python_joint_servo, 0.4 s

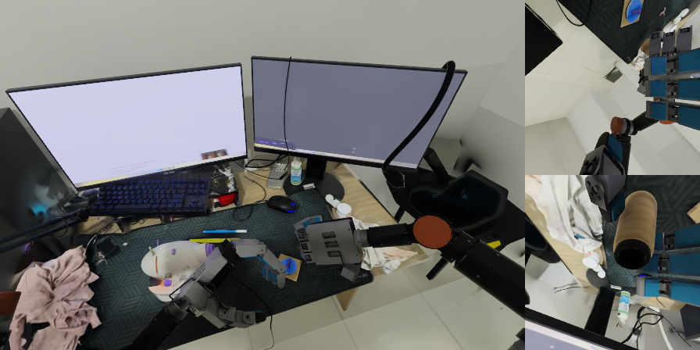R joints 138 -84 40 61 -102 48 -109, 554 -198 95, 71 -45 -54, -52 -85 2, 31, tips -99 -61 139, -103 -117 138, -66 -115 124, -43 -136 124. L joints -115 -79 0 97 97 -48 15, 335 2 225, -34 -77 -54, 92 -40 -2, 52, tips -102 61 138, -107 128 140, -78 141 138, -49 152 132. Torso joints 525. Base. Camera 128 1 743, 75 1 -66, 0 -100 -1
right.servo_j([2.411, -1.470, 0.700, 1.060, -1.774, 0.841, -1.905])
right.gripper.move(0.031)
right.move_thumb(-0.099, -0.061, 0.139)
right.move_index(-0.103, -0.117, 0.138)
right.move_middle(-0.066, -0.115, 0.124)
right.move_ring(-0.043, -0.136, 0.124)
left.servo_j([-2.010, -1.383, 0.006, 1.692, 1.686, -0.845, 0.264])
left.gripper.move(0.052)
left.move_thumb(-0.102, 0.061, 0.138)
left.move_index(-0.107, 0.128, 0.140)
left.move_middle(-0.078, 0.141, 0.138)
left.move_ring(-0.049, 0.152, 0.132)
torso.move(0.525)
base.move(0.000, 0.000, 0.000)

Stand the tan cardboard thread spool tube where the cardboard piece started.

right.servo_j([2.417, -1.490, 0.705, 1.005, -1.791, 0.784, -1.900])
right.gripper.move(0.029)
right.move_index(-0.104, -0.118, 0.139)
left.gripper.move(0.055)
left.move_thumb(-0.102, 0.062, 0.138)
left.move_index(-0.107, 0.127, 0.140)
left.move_middle(-0.078, 0.140, 0.137)
left.move_ring(-0.049, 0.151, 0.132)
